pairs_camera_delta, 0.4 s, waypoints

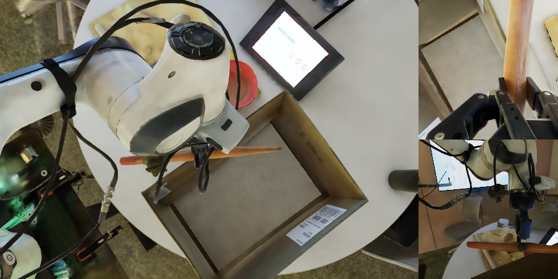R -25 30 624, -2 43 90, -13 -90 42, 27. Camera 933, 5 -12 -99

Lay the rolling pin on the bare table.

position x=-47 y=-44 z=+1 rotation rx=+0.9 ry=+0.4 rz=+10.5 grip=-26
